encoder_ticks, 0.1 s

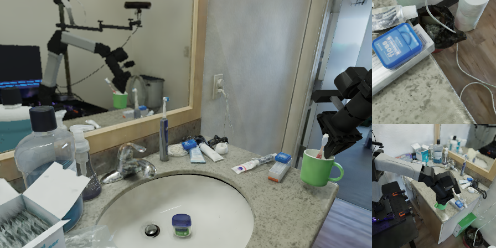R joints -36 112 96 -42 -4 -6, 379 -269 108, 47 -26 -84, -48 -87 0, 4. Camera 244 434 396, 68 -65 -34, -68 -73 4
1636,3325,3146,1571,2005,1978,4

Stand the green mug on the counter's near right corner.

1628,3333,3128,1629,2008,1986,0
